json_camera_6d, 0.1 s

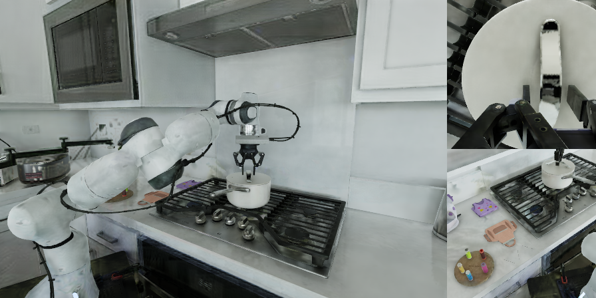R 112 106 1024, 1 99 17, -100 0 7, 44. Camera 465, -1 -99 -17
{"arm": {"position": [0.112, 0.106, 1.024], "rotation": [-0.065, 0.168, -0.984, -0.998, 0.001, 0.066], "gripper": 0.044}}

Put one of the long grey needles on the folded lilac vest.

{"arm": {"position": [0.112, 0.104, 1.022], "rotation": [-0.062, 0.165, -0.984, -0.998, -0.002, 0.063], "gripper": 0.044}}
